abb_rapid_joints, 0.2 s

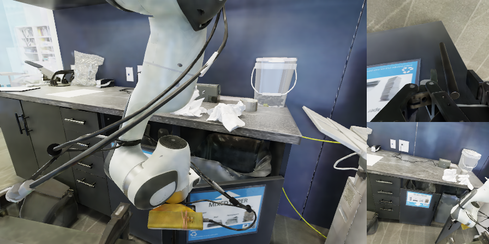R joints -25 74 10 -116 10 199 -45, 459 -106 -295, 17 5 -98, -21 98 1, 45. Camera 14 -229 226, 93 20 -32, 22 -98 2
MoveAbsJ [-25.2,73.7,9.8,-115.6,9.6,198.9,-44.9], vmax, fine, tool0;
g_MoveTo 45.4;

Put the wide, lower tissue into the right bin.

MoveAbsJ [-25.2,73.5,10.0,-115.7,9.6,199.4,-45.0], vmax, fine, tool0;
g_MoveTo 45.5;
